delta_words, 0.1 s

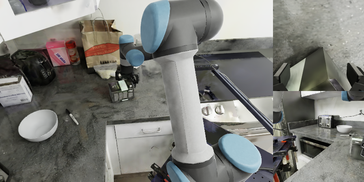R -55 677 793, -1 100 -8, 96 -1 -27, 75. Camera 723, 0 67 74, 100 0 0

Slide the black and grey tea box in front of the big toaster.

R left 3 up 4 near 2 tipaway 0
